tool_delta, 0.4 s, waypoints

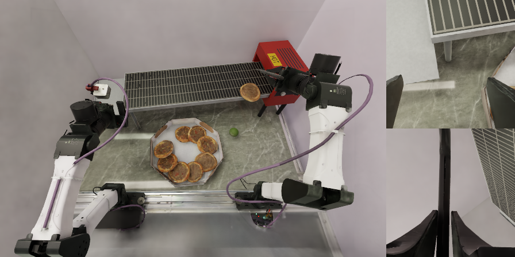R 281 430 489, -15 52 84, -27 80 -54, 14. L -301 568 405, 3 43 90, 100 0 -3, 81. Camera 856, 1 86 51, 100 -1 0

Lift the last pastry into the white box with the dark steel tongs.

R485535474522468478486 L499500499500500500499
